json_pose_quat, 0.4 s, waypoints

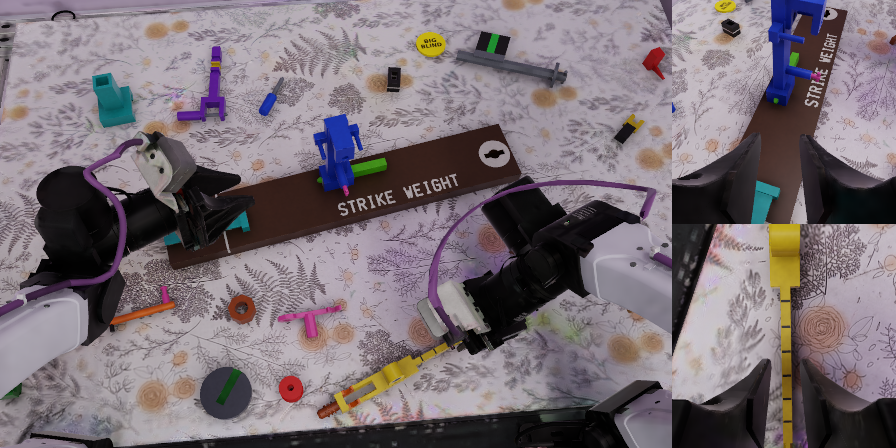R 141 -141 45, -25 63 -74, 92 39 2, 24. L 318 119 145, 49 -87 -11, -87 -49 1, 28. Camera -47 19 813, 42 -2 -91, -7 -100 -1
{"right": {"position": [0.141, -0.141, 0.045], "rotation": [0.296, -0.510, -0.780, -0.208], "gripper": 0.024}, "left": {"position": [0.318, 0.119, 0.145], "rotation": [0.339, 0.646, -0.374, 0.573], "gripper": 0.028}}

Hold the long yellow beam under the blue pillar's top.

{"right": {"position": [0.138, -0.132, 0.043], "rotation": [0.322, -0.507, -0.772, -0.208]}, "left": {"gripper": 0.029}}
